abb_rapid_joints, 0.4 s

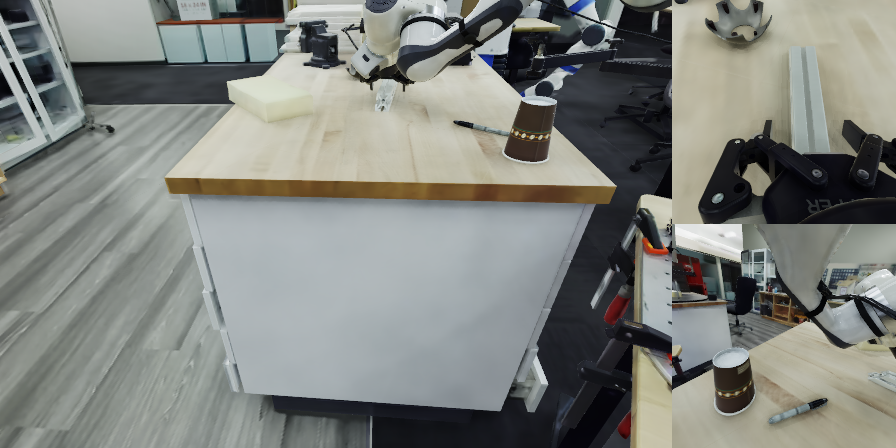R joints -36 67 28 -57 -83 130 -88, 795 -392 21, 26 -66 -71, -93 -37 0, 88. Camera 276 635 332, 47 -67 -57, -83 -56 -2
MoveAbsJ [-35.6,67.4,28.4,-57.0,-83.0,130.5,-88.4], vmax, fine, tool0;
g_MoveTo 88.2;

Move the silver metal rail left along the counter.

g_MoveTo 44.5;
